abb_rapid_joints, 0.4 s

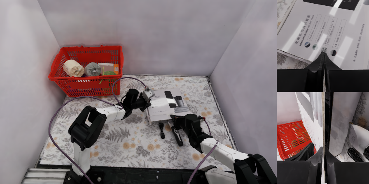R joints 20 72 22 18 8 96, 332 -177 92, 84 14 -52, -52 -7 -85, 2. L joints -34 115 68 22 25 12, 416 -42 92, 47 -80 -38, -87 -50 -3, 0. Camera -86 41 858, 62 -1 -79, 2 -100 2
T_ROB_R: MoveAbsJ [19.9,71.9,22.2,17.8,8.1,96.2], vmax, fine, tool0;
T_ROB_R: g_MoveTo 2.2;
T_ROB_L: MoveAbsJ [-33.8,114.9,68.1,21.6,24.7,11.8], vmax, fine, tool0;
T_ROB_L: g_MoveTo 0.0;

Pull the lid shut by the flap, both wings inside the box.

T_ROB_R: MoveAbsJ [19.7,71.9,21.9,16.3,7.9,96.3], vmax, fine, tool0;
T_ROB_R: g_MoveTo 0.0;
T_ROB_L: MoveAbsJ [-34.4,116.2,67.6,20.0,24.5,12.0], vmax, fine, tool0;
